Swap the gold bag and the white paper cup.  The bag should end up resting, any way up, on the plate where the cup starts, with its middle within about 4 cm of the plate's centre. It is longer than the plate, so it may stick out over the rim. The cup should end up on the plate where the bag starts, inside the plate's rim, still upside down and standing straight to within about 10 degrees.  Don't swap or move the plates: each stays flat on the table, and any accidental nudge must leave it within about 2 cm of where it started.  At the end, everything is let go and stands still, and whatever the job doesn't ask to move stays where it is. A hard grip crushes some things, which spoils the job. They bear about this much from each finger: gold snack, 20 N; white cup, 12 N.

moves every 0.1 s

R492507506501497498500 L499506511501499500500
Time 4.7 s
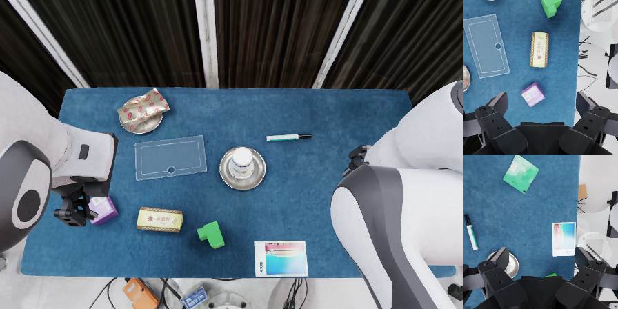C568 R557649286498600498498498400085e558562169 L436647289500600498497498400085e432561173

R483513511502494495500 L498511521502498500500
R474521518502490492500 L497518534502496500500
R469528521501487489500 L495523542501495500500
R468532522501485487500 L494526546500493500500
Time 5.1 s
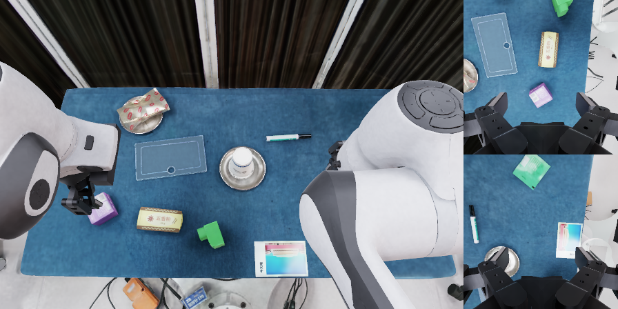C568 R549653291505600501509501400085e557560174 L436650297500600501500501400085e432559179

R468533523501484485500 L493527549499493500500
R469532524502482484500 L493527550499492500500
R469530525503481484500 L493527550499491500500
R469528526504481484500 L494527551499491500500
